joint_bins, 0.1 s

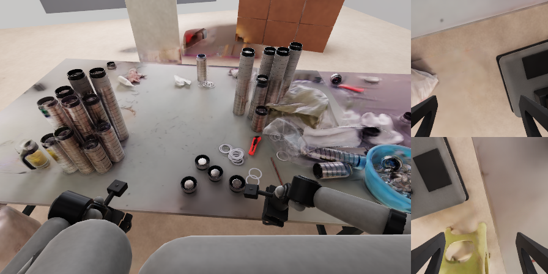R joints -6 51 -49 -117 -15 55 -40, 359 -149 89, 4 16 -99, 94 -33 -1, 71. L joints 42 56 26 -138 29 70 -20, 311 340 131, 23 -7 -97, -31 -95 -1, 84. Torso joints 720. Base. Camera 64 62 771, 69 0 -72, 0 -100 0

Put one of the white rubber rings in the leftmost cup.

128 128 128 128 128 128 128 204 128 128 128 128 128 128 128 237 128 132 129 128
